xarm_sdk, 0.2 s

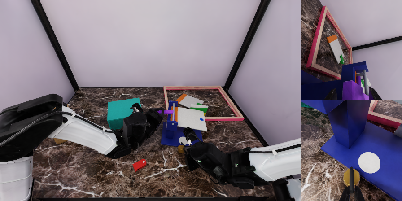R 202 -147 55, 72 31 -61, 41 -91 1, 6. L 322 -37 156, 83 -54 -12, -5 -28 96, 42. Camera -89 1 581, 76 1 -65, 0 -100 -1
right.set_servo_cartesian([202.0, -147.0, 54.6, 178.9, -52.2, 24.8])
right.set_gripper_position(55)
left.set_servo_cartesian([321.8, -37.1, 156.0, 97.0, -15.1, 55.0])
left.set_gripper_position(390)

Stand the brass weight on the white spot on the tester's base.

right.set_servo_cartesian([231.1, -162.6, 72.0, 179.3, -58.8, 11.4])
right.set_gripper_position(0)
left.set_servo_cartesian([321.9, -37.1, 156.2, 97.0, -15.2, 55.0])
left.set_gripper_position(397)
